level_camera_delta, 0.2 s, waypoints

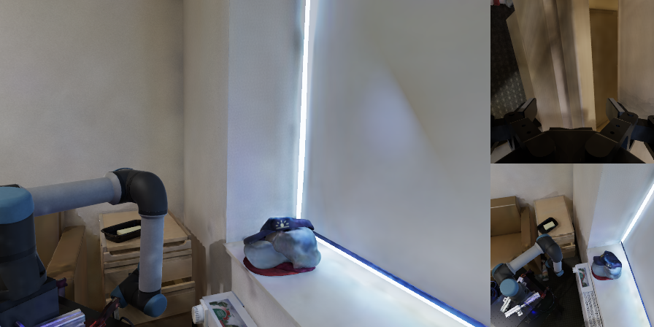R -416 782 1329, -19 79 58, -24 -61 75, 85. Camera 548, 0 13 99, 100 -2 0

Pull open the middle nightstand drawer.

R501512498500500499501
